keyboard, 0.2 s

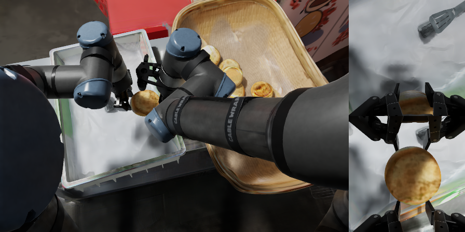R -48 723 412, -22 97 4, 9 -2 100, 48. L -160 723 421, 9 100 1, 8 -2 100, 49. Camera 894, -1 89 45, 100 1 0

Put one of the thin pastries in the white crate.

R> a2 f3 s1 L> a2 f3 s1 x1
